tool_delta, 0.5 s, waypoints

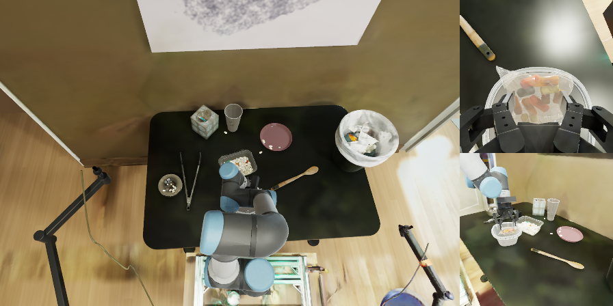R 136 1378 449, 41 91 -10, -25 1 -97, 57. Camera 1496, 2 89 45, 100 -2 0

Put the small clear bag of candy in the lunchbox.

R490502523499500500460
